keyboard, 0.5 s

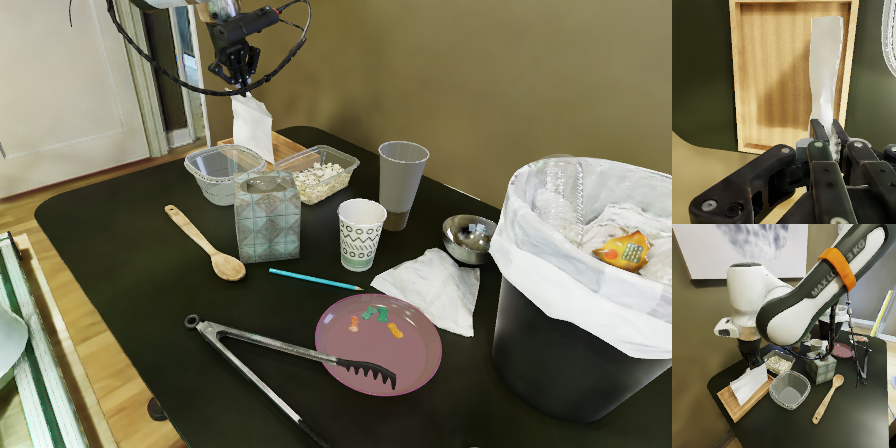R -202 308 995, 19 97 17, -69 25 -67, 9. Camera 504, 3 57 82, 100 -5 0

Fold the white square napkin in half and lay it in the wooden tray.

> d32 f37 w31 x9
